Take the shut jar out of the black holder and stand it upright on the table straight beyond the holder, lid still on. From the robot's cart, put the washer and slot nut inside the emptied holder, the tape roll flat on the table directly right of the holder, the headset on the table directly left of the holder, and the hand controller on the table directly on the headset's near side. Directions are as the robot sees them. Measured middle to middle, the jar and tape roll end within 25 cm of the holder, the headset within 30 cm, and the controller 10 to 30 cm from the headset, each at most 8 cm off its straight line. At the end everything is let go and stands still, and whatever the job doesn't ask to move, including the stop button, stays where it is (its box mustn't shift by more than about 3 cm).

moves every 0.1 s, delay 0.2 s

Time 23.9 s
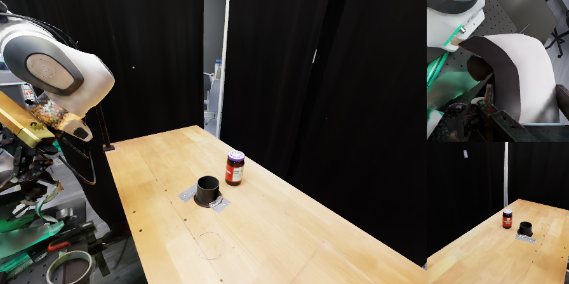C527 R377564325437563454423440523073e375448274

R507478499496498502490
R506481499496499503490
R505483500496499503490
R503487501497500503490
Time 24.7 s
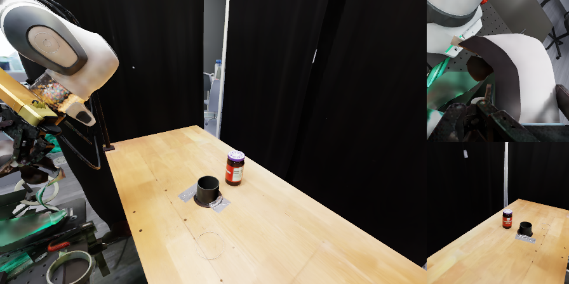C527 R380557325437562453423440523073e373448271

hold
hold
hold
hold
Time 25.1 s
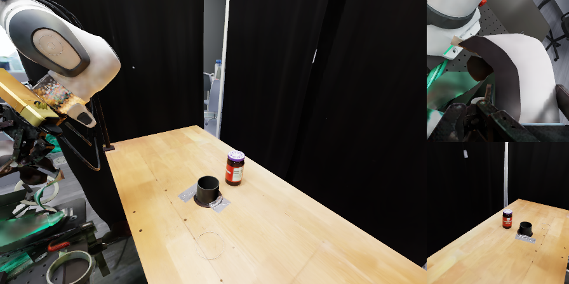C527 R380557325436561452424440524073e374448272

hold
R513499504
R527498509
R540497514
R535498513
R537499516
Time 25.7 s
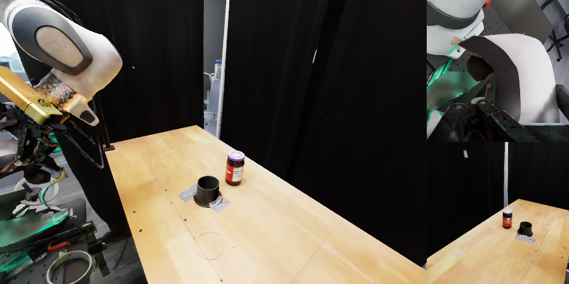C527 R383556326438562452423441524073e376448273

R538499518500499503490
R543499520500499503490
R534499517501499504490
R533500521501498502490
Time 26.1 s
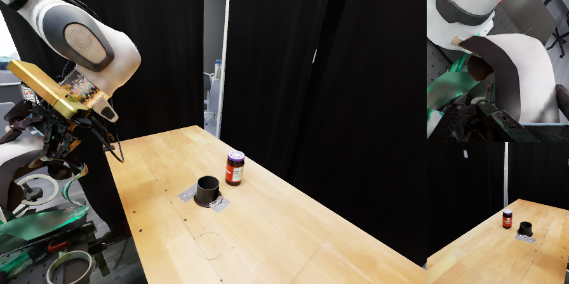C527 R394556330438563453422443525073e382447279

R534500524501497501490
R537500529501496499490
R528500523501496499490
R525503529501495495490
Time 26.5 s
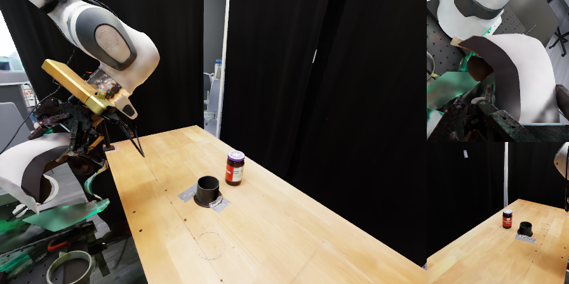C527 R406555336440564452421443524073e390448286

R523506533501493490490
R519507534501492488490
R517510542503490484490
R515512547504489481490
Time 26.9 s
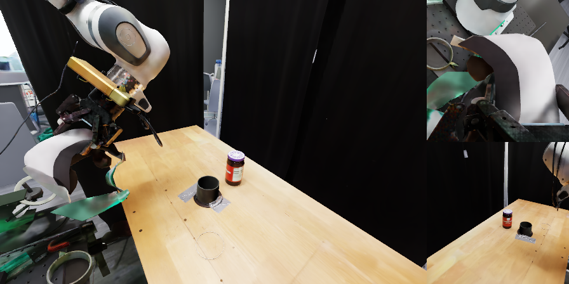C527 R413555342445567450417448521073e395449290

R516514551504488478490
R516515553504487477490
R516516554505487477490
R516516555505487477490
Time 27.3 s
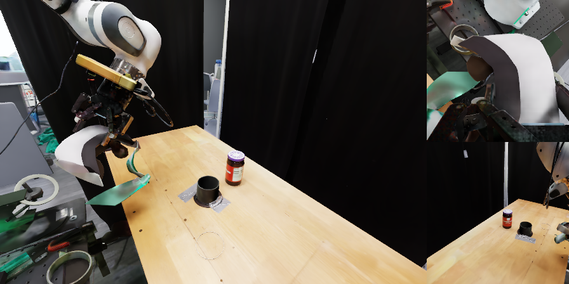C527 R418557355468577445406467509073e397450295

R517518555505487477490
R518519555505487478490
R519522554505486478490
R520525553505486478490
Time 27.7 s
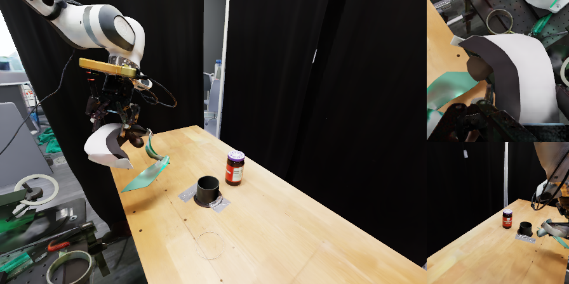C527 R424560369495583445400492497073e399452302

R521528551505486479490
R521531549505486479490
R514525538504489486490
R514527535504490487490
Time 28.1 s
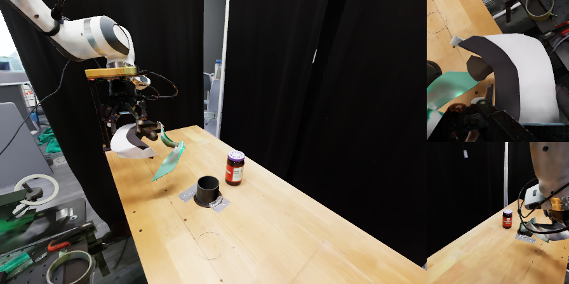C527 R431565379519583447402513486073e402455309

R517529535504489486490
R515525531504490488490
R515530530504489487490
R517534530504488486490
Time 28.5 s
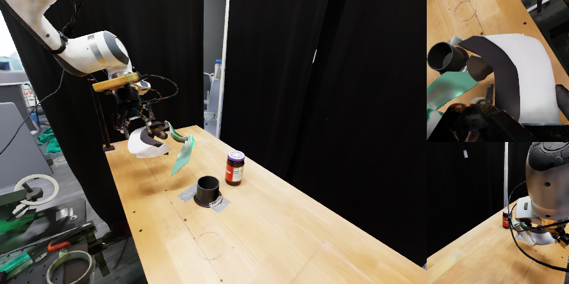C527 R437571387537579450407530478073e404459316

R516533527504489487490
R517536527503488487490
R518538528503488487490
R517535527503488488490
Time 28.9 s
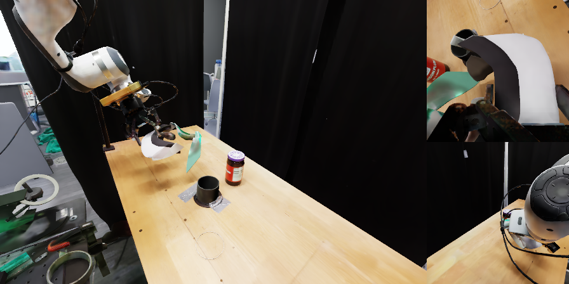C527 R444579393552572455415544472073e406464322

R514540526502489489490
R511545524502489491490
R509548523502490491490
R504539519501491495490
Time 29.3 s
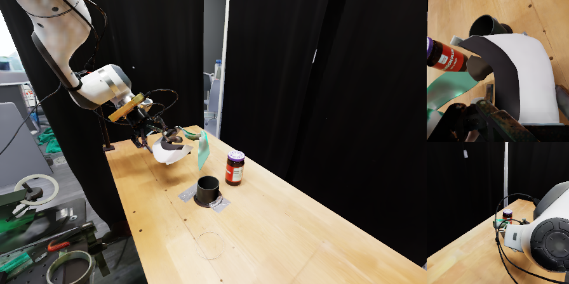C527 R453589399567563461426558466073e408471330

R499538514501493498490
R495534512501494500490
R493531510501495501490
R492529509500495502490
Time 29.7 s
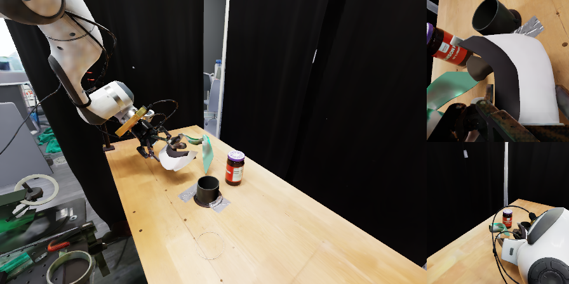C527 R456599402573559464431563464073e409478337

R492526508500495502490
R492524507500495502490
R492521507500494502490
R491520506500494502490
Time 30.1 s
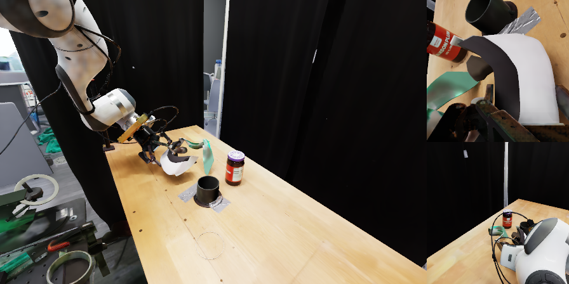C527 R456604402573558464432564464073e410482339

R491517506500495503490
R490517505500495503490
R490517505500495503490
R490515505500495503516
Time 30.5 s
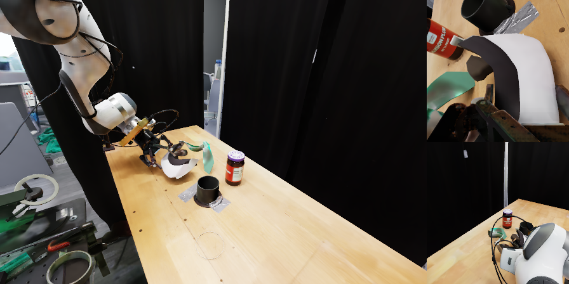C527 R456608403574558465432564464073e410484341

R490513505500495503516
R490510505500495503516
R490510504500495503509
R489511502499495503500
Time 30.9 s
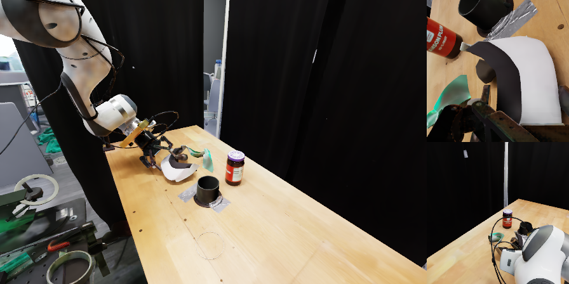C527 R457609403574558465433565464088e410485341

R490512501499495503500
R492511499499496503500
R496509497499498503500
R499505497
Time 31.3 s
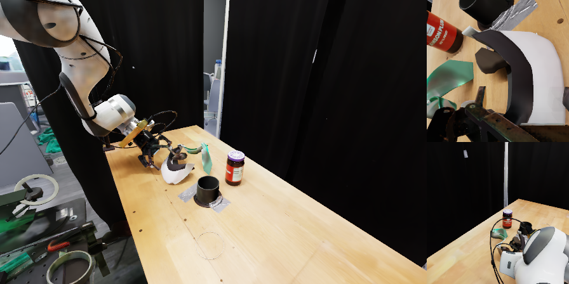C527 R454610405574558468433564462088e409485342

R501502498
hold
hold
hold
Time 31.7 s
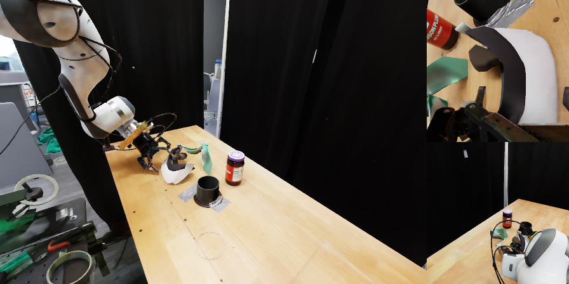C527 R454612404574559468433563461088e409485342

hold
hold
hold
hold
R498499500
R498499500
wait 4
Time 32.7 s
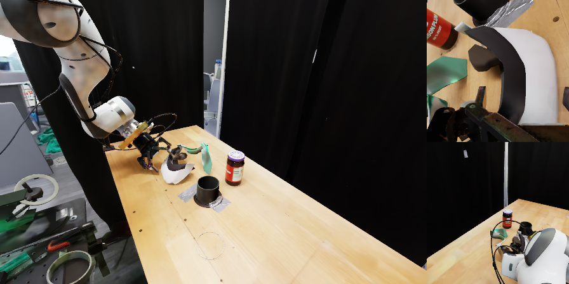C527 R454612404574560468432563461088e409485341

R491484494499499500500
R481470488499498501500
R470457478496492503500
R463448469493486505500
R464450463490481507500
R467457461489478509500
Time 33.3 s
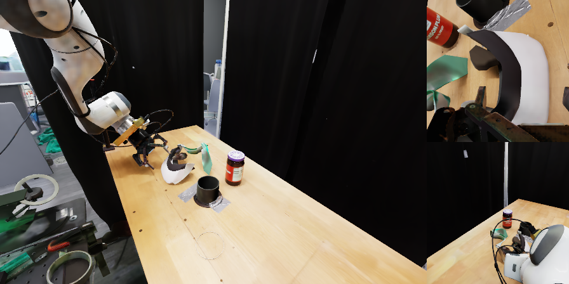C527 R449606403573561470432560457088e408480338

R471465461489477510500
R474471461489477511500
R474473463489476511500
R473473464489476511500
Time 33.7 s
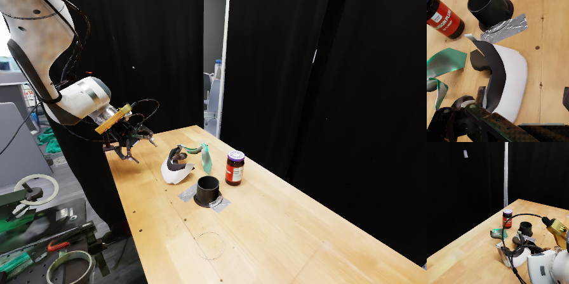C527 R438595396573565479439549438088e403466326

R472472465489476510500
R471471466490476510500
R469472466490476510500
R468473466490476510500
